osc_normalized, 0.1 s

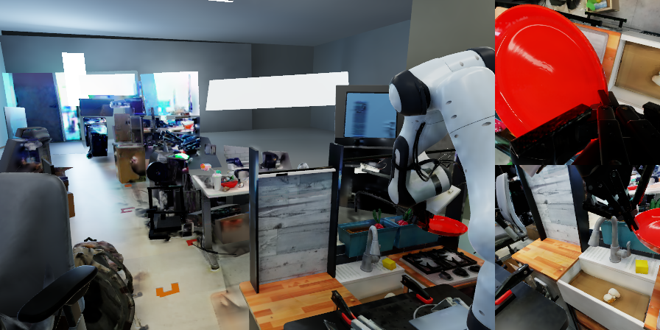R 504 -329 256, 10 -43 -90, -22 87 -44, 3. Camera -349 609 747, 94 -27 -23, -27 -96 0

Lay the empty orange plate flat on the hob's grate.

[0.051, -0.115, -0.113, -0.003, 0.008, 0.009, 1.00]
